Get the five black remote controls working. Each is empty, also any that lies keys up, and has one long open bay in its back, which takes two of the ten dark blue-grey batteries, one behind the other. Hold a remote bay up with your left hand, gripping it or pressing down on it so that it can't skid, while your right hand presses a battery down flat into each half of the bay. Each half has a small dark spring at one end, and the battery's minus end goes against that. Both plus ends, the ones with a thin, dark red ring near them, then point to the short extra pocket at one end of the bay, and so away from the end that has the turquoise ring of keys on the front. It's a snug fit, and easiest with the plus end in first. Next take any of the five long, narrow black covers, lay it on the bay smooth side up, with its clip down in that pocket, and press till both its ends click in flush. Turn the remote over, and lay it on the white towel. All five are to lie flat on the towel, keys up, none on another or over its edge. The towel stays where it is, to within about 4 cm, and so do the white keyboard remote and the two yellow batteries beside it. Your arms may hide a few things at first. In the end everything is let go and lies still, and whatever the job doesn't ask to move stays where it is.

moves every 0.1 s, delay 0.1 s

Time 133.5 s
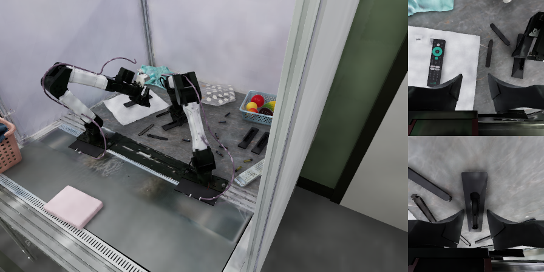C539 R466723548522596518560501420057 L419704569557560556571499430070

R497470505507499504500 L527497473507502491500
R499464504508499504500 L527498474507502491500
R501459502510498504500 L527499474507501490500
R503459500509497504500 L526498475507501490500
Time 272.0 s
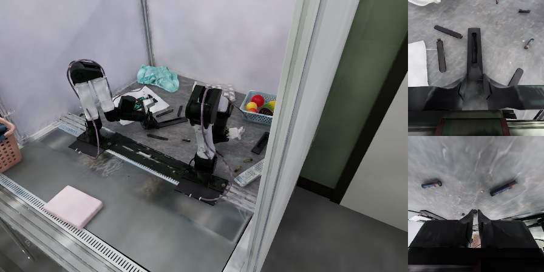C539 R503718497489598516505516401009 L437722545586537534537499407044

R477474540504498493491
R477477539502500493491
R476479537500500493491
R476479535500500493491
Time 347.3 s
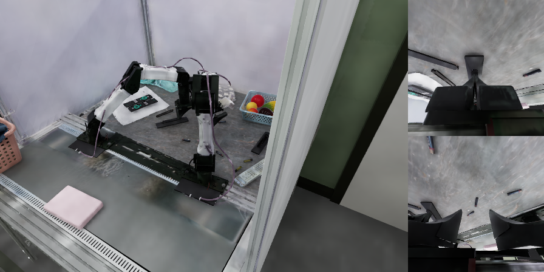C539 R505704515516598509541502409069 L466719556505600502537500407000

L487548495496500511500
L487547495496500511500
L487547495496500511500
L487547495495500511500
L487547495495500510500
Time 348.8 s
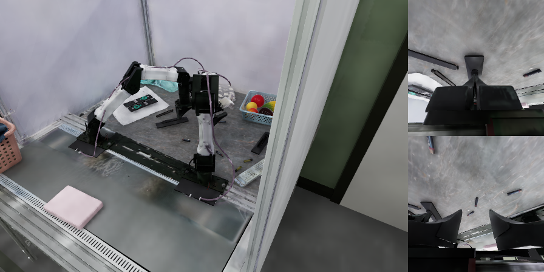C539 R505704515516598509541502409069 L466719556504600502537500407000

L499504500
L499504500
L499508500
L498511499499500502500
L497515499499500503500
L496518499498500504500
L496521498498500505500
L495525498498500506500
L492533497497500508500
L490540496496500510500
L489545495495500511500
L488549494495500512500
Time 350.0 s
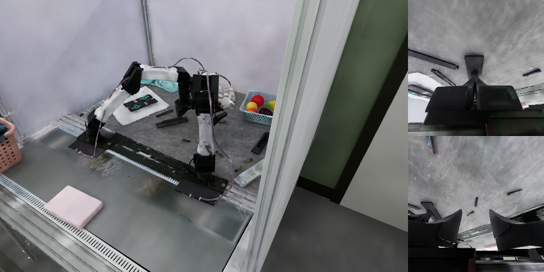C539 R505704515516598509541502409069 L466719556504600501537500407000

L486552494495500512500
L486554494495500512500
L485554493495500513500
L484556493495500513500
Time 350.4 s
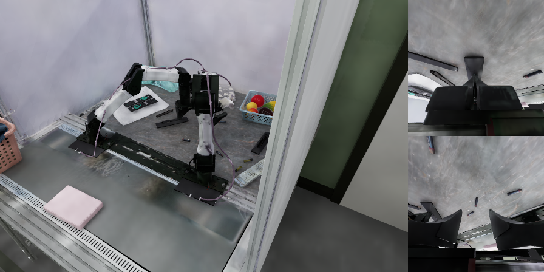C539 R505704515516598509541502409069 L466720556502600501537500407000

L483558493494500514500
L482561492494500514500
L482561492494500514500
L482561492494500514500
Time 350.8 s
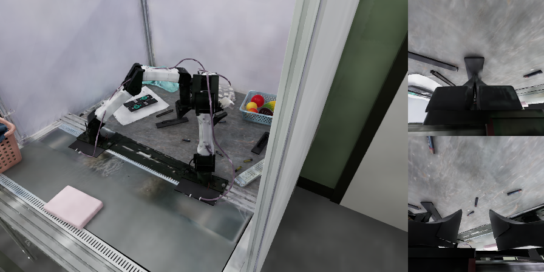C539 R505704515516598509541502409069 L466720556502600501537500407000

L482561492494500514500
L482560492494500514500
L482560492495500513500
L482561493495500513500
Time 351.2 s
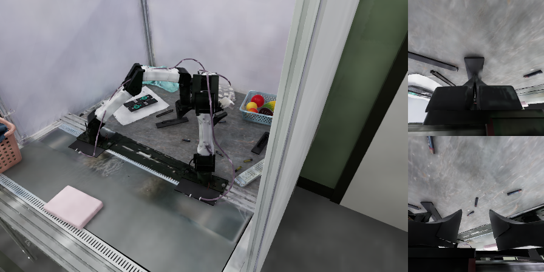C539 R505704515516598509541502409069 L466720556502600501537500407000

L482561492495500513500
L482561492494500513500
L482561492494500513500
L482560492494500513500
L482561493495500513500
L482561493495500513500
L482561493495500513500
L482561492494500513500
L500500500500500500500
hold
L499502500
L499503500
L499504500
L499492500501500498500
L498480499502500495500
L492482497502500495500
L486484495502500496500
L485487494502500496500
L486491495502500496500
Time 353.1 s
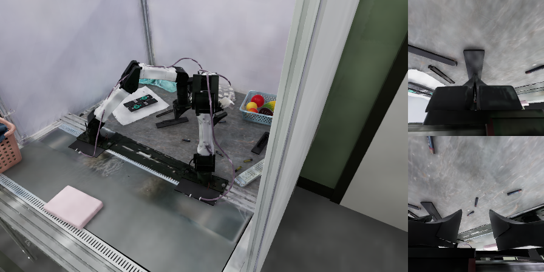C539 R505704515516598509541502409069 L463718555501600501537500407000

L486494495501500496500
L486495495501500497500
L487495496501500496500
L490494497502500496500
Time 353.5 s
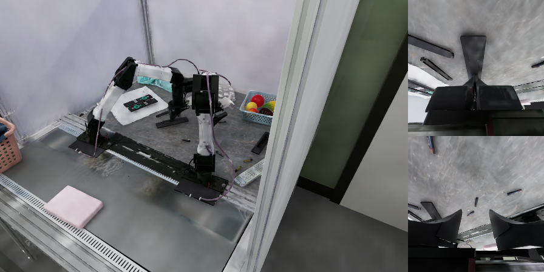C539 R505704515516598509541502409069 L456718552501600500537500407000

L491493498502500496500
L496492500502500496500
L496493500501500497500
L495494500501500497500
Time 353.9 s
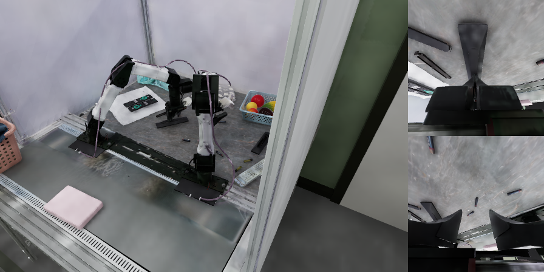C539 R505704515516598509541502409069 L453718550502600501537500407000

L492495498
L491494498
L492494499
L496494500
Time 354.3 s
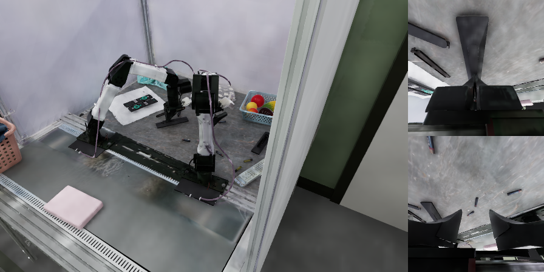C539 R505704515516598509541502409069 L451719550502600501537500407000

L498495501
L499495502
L499495502
L499495502
L499495502
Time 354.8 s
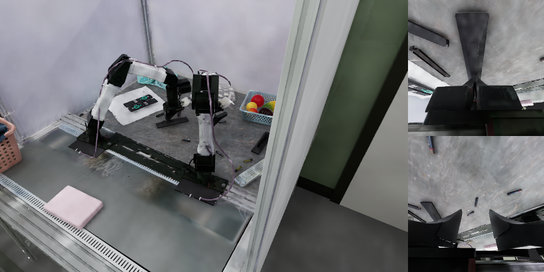C539 R505704515516598509541502409069 L450719549502600501537500407000

L499495501
L499495502
L500497502
hold
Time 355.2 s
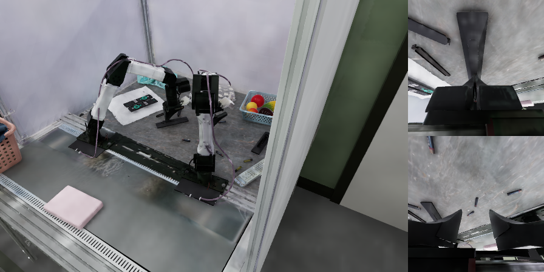C539 R505704515516598509541502409069 L450717549504600502537500407000

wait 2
L499506499499500502500
L497511499499500504500
L496516498498500505500
L495521498497500506500
L494525497497500508500
L493530497496500509500
L490536496496500511500
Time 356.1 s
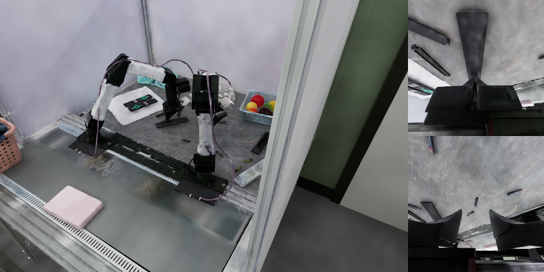C539 R505704515516598509541502409069 L450718549503600501537500407000

L489537496495500511500
L488540494495500512500
L487541494495500513500
L486544493494500513500
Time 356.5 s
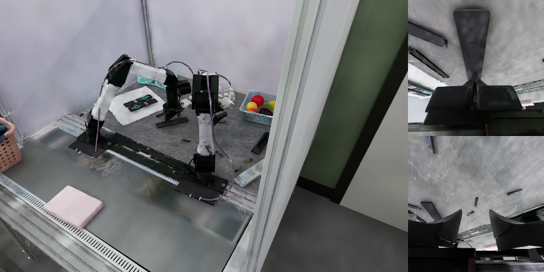C539 R505704515516598509541502409069 L450720549501600501537500407000

L484547493494500514500
L483549493494500514500
L483551492494500514500
L482554492494500515500
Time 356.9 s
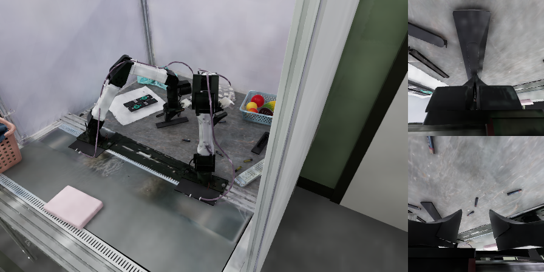C539 R505704515516598509541502409069 L450720549500600500537500407000

L481556492494500515500
L481556492494500515500
L481556492494500515500
L481555492494500514500
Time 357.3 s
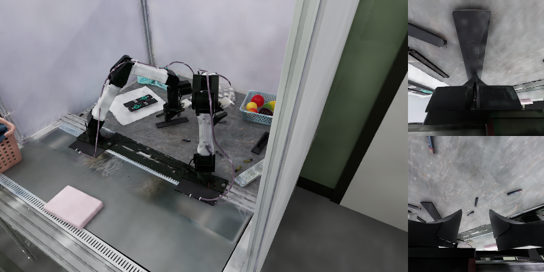C539 R505704515516598509541502409069 L450720549499600500537500407000

L481555492494500514500
L481555492494500514500
L481555491494500514500
L481555491494500514500
L481555491494500514500
L481555492494500514500
L481555492494500514500
L481555492494500514500
L481555492494500514500
L481555492494500514500
L500500500500500500500
hold
L500502500
L499503500
L499503500
R490501507500500501500 L502489501501500497500
R480502515499500502500 L504474502503500492500
R478501518 L505470503504500491500
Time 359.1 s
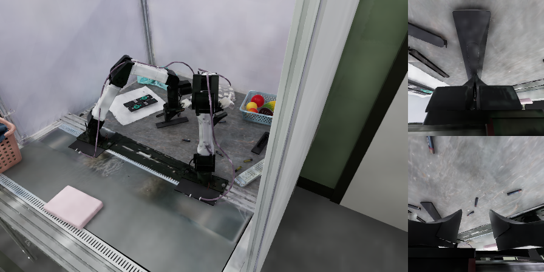C539 R505704515516598508541501409069 L450719549499600500537500407000

R470499526501501504500 L497466510507497486500
R466497530502502504500 L489469516510494484500
R461496534502502505500 L475479523512490483500
R458498535501502506500 L472484530513487481500
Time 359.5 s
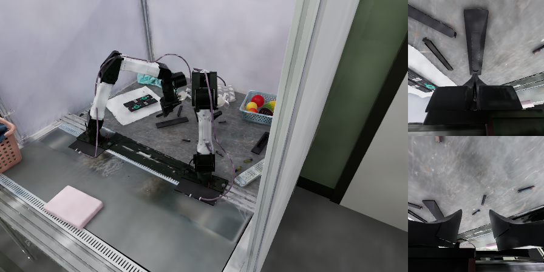C539 R498706522514599506542500409069 L447710550512599505539501408000

R457500533500503506500 L474488535515485479500
R458500531500503506500 L476490537516485478500
R458500530500503506500 L479490538517485478540
R457500529500503506500 L480489538517485478540
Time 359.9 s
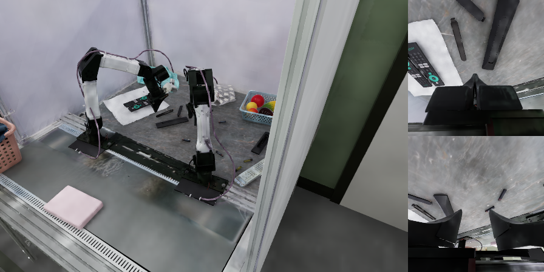C539 R486708532510599506542501409069 L433707558526594520552503415003

R457501529500503506500 L480488539517485477540
R457501529499503506500 L479487539518486477532
R459502526499502506500 L480487538517487478528
R464501522499502505500 L485487534516489480517
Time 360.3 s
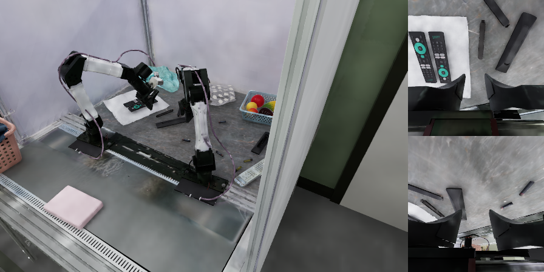C539 R475710542506600505541502409069 L422705566538584538566504425061

R469500516498502505500 L491488531514492483500
R477497509499502504500 L500491522510496488500
R480496508499502503500 L501492519508498490500
R481496506499501503500 L501492516507499490500
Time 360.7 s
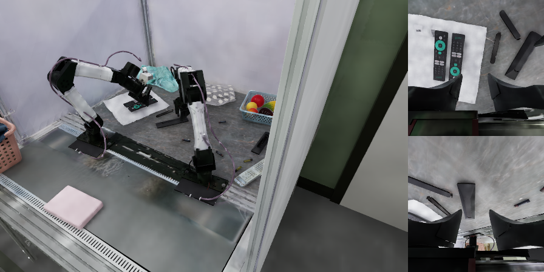C539 R469712547503600504540503409069 L415703572543575551574503433070

R481496509500501503500 L498494515507498491500
R481498507 L498493514507498492500
R483498504 L501493512507499492500
R483497505 L501494512506500493500
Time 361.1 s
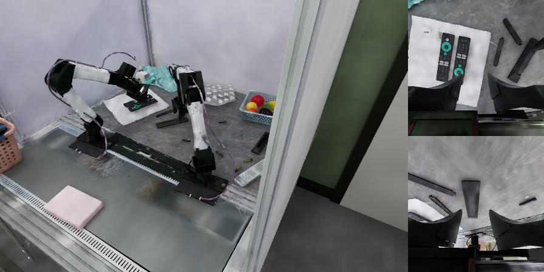C539 R466713549502600504540502408069 L413702575545569556577502436070

R483497506500501503500 L500495512505499493500
R483497506 L500494512505499493500
R486497504 L502494510505500494500
R488496502 L504495507504501495500
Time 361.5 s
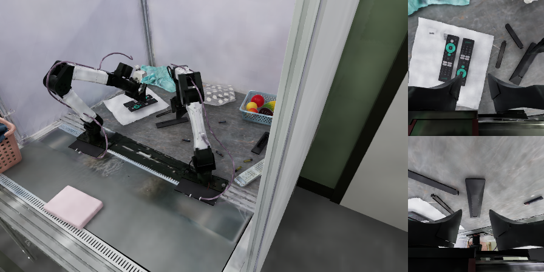C539 R463713551502600503539502408069 L410702577546565560579500439070

R490495500 L507495506504502496500
R490495500 L507496506503502497500
R490495500 L506498505502502498500
R490495500 L506498505502502498500
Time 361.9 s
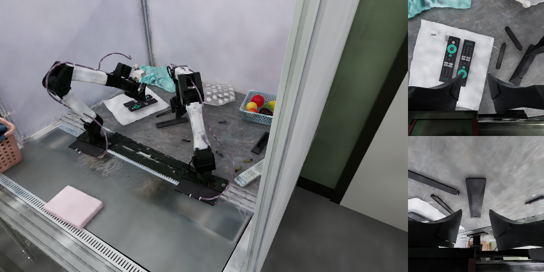C539 R463714551501600503539502408069 L410701578548563561579499439070

R491495500 L505499505502502498500
R494497500 L503500504
R498499500 L501502502
L500504500
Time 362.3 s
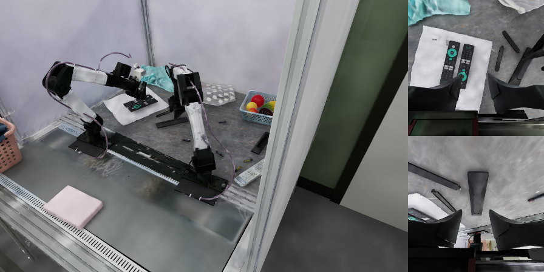C539 R460712551500600503539503408069 L412700579550560562578499438070

L500505499
L499504499
L499502499
hold
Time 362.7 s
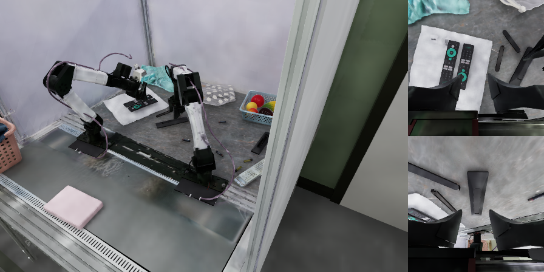C539 R460712551500600503539503408069 L412701579550561561578499437070

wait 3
R502509500
R502516499
R502522498
R502520497
R501517499
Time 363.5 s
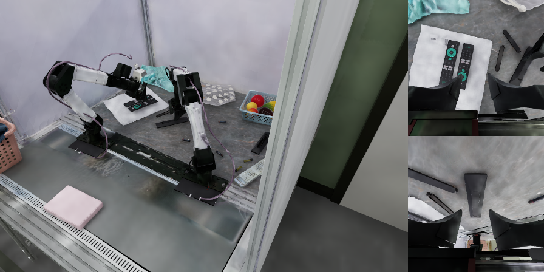C539 R461716550500600501539501408069 L412701579550561561578499437070

R501514500501500500500
R501514499
R501513499
R501512498
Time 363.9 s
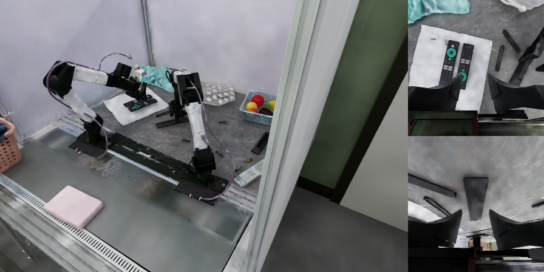C539 R460719550500600502539502408069 L412701579550561561578499437070

R501513498
R502514498
R502514498
R502513497
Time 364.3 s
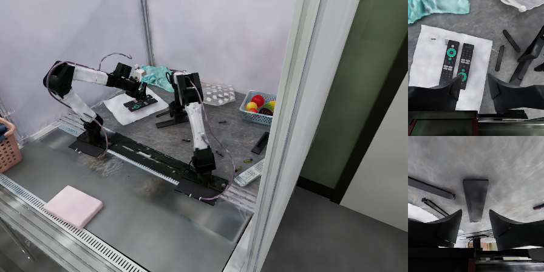C539 R460721550500600503539502408069 L412701579550561561578499437070

R502511497
R502509497
R502508497
R502508497
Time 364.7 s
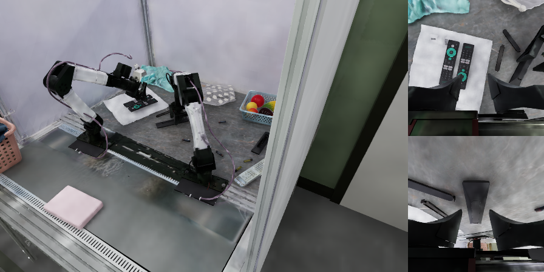C539 R460722550500600503539503408069 L412701579550561561578499437070

R502506497
R501504498
hold
hold
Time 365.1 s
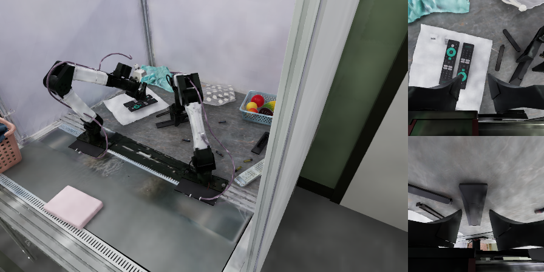C539 R461723549500600502539502408069 L412701579550562561578499437070

hold
hold
R501499500500501500460
R500499500500501500460
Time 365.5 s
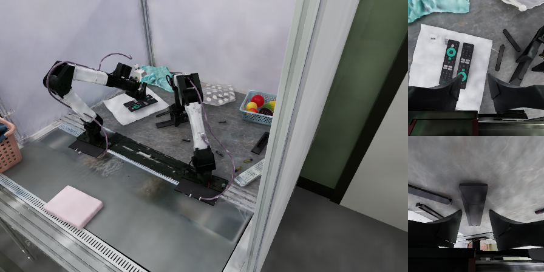C539 R461724550500600502539502408064 L412701579550562561578499437070

R500499500500501500460
R501499500500500500460
R500499500500500500460
R500499501500500500460
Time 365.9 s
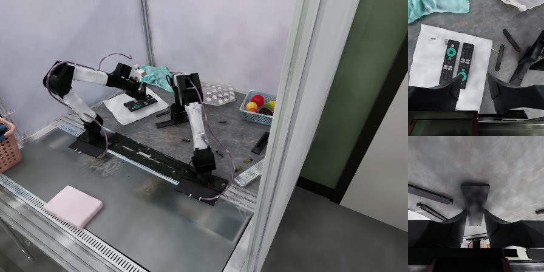C539 R461724550500600502539502408043 L412701579550561561578499437070

R499484504504500501490 L503498498495500496500
R498469506508500502490 L507496495489501492500
R498465507509500503490 L508495494488501491500
R497455510514500506490 L513490493485502488500
R495447514519499509490 L519486492483503485500
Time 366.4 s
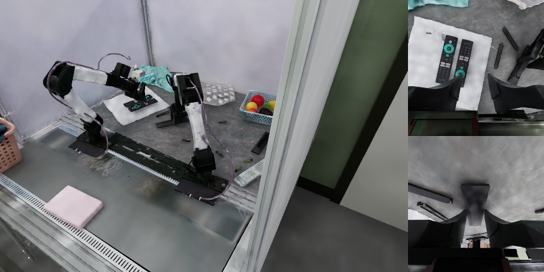C539 R461723550500600503539502408043 L411702578551564558578493438070

R493449515523497514490 L521485491479504482500
R491453518526495518490 L521487490477504481500
R489460519527494521490 L522488487475505481500
R487463522528492522490 L522487485475505481500
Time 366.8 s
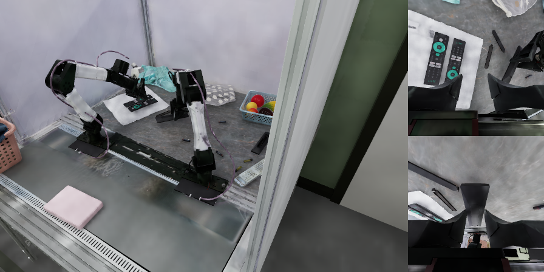C539 R461714550491598517537519409043 L414700576561565546575470441070

R485463525530491522490 L523485485476505481500
R483459526531490523490 L523484485476505480500
R482455527533490523490 L522484486476505480500
R482452527534490523490 L522483486475505480500
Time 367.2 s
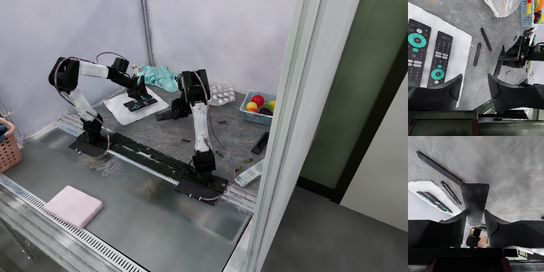C539 R461713551476592530535537414043 L418698572570563533569450448070

R482450527535489523490 L521482487475505480516
R482448526535489523490 L521481487475505479516
R482447526536489523490 L521480487476505479512
R483445525536489523490 L521479488476505479500
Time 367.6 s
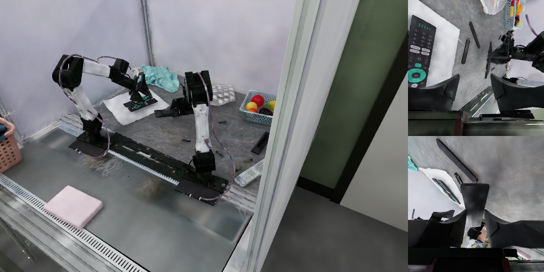C539 R459710554457577547529561426043 L422697568581556517558427463085

R483443523537489524490 L521478489477505478500
R483440522537490524490 L520478490477505478500
R484439521537490524490 L519480490477505478500
R484441519536490524490 L517483488476506478500
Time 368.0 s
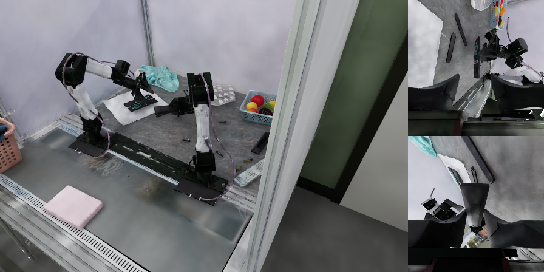C539 R456706558443557559519579442043 L428693565590544506544413479086

R487449515530491518490 L512489489482505484500
R489458511527491517490 L511489489483505485500
R491462507524492515490 L510487490485505486500
R492463506525492515490 L510489490485505486500
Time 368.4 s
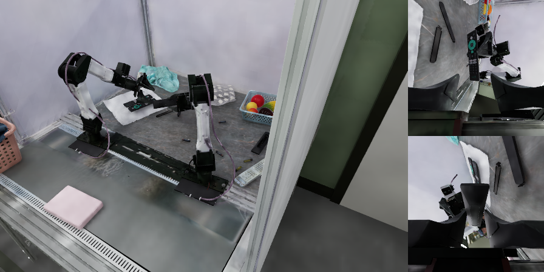C539 R454699562433534566507591460043 L431690563595531499531405494086

R493465505524492514490 L509491490484505487500
R493464504524493514490 L510491490485506487500
R493463503524493513490 L510489489485506487500
R494464501523494511490 L510490489488506488500
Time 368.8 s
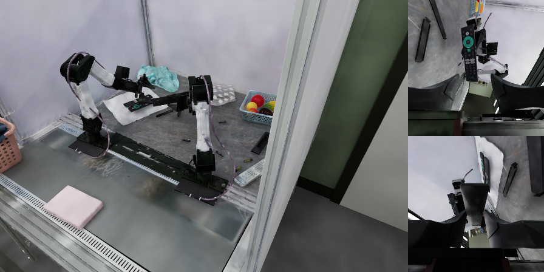C539 R452697564428517567496596471043 L433689561598520496520402508086

R496467500519495508490 L507491490492506491500
R497469499516495505490 L505492493496506494500
R497471499514496503490 L503494494499505496500
R498474499513497502490 L503498494499505498500
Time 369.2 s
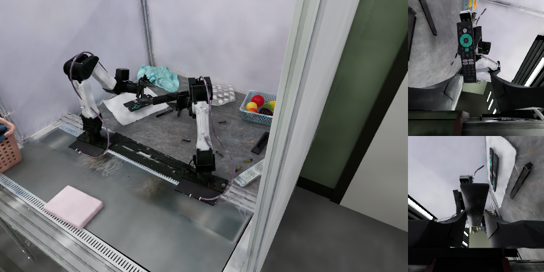C539 R452694564425507566490597478043 L435687560599512494513402515086

R498477500512497502490 L502500494498505499500
R499479500511498501490 L502502494498504499500
R499483501509498501490 L501502496499503500500
R500487502506499501490
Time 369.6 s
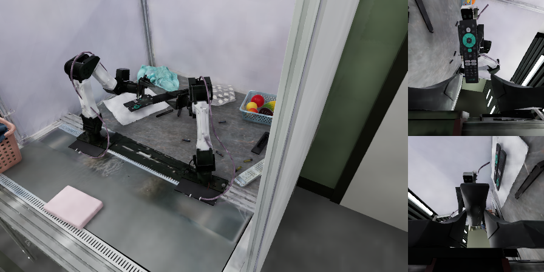C539 R451691564424503565489598483043 L435686559599511491512402516086

R500491503504500500490
R500497502
hold
R500502501
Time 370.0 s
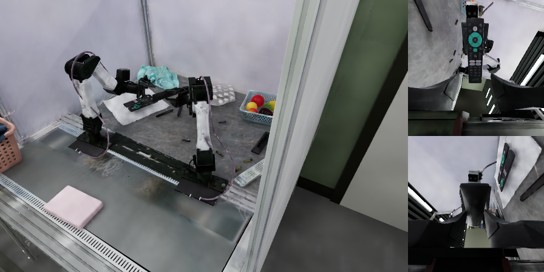C539 R451688564423498564489599489043 L435686559599510489512402516086

R500502501
L501499501
L501498502
L501497502
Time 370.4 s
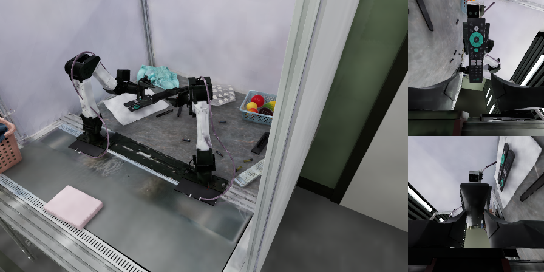C539 R451688564423498564489599489043 L435687558599511489513402516086

L501497502
L501497502
L501497502
L501497502
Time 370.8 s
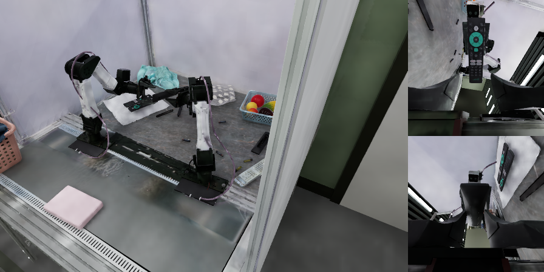C539 R451688564423499564489599488043 L435687558599511489513402516086

L500498501
hold
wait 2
L507501500500499499500
L513502500
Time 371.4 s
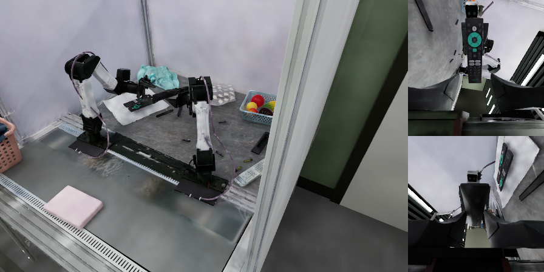C539 R451688564423499564489599488043 L435687559599511489513402516086

L518503500
L517506501
L515507504497497500500
L510505506498497500500
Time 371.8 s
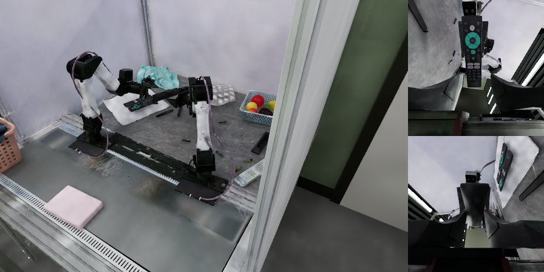C539 R451688564423499564489599488043 L440686557599510487512402514086

L509504506498497500500
L509504506
L511504505
L511505503
